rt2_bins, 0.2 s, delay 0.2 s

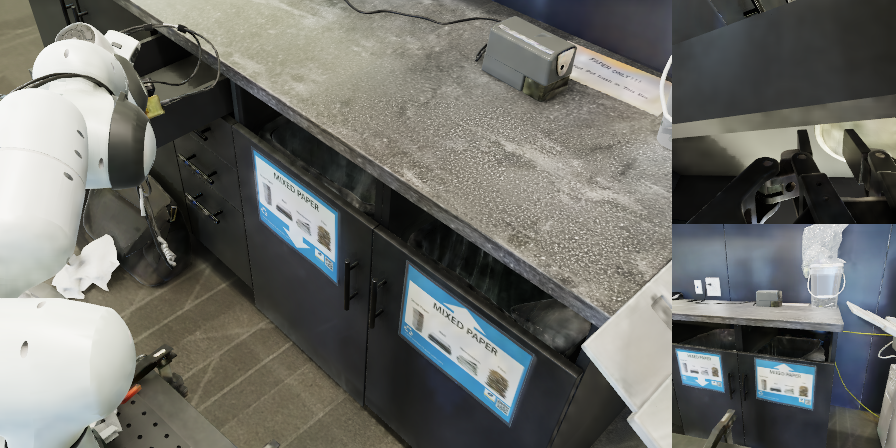R 548 719 -100, 42 42 -81, -86 46 -21, 30. Camera -28 -452 752, 51 50 -70, 70 -72 0

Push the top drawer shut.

0 128 127 145 128 128 128 169
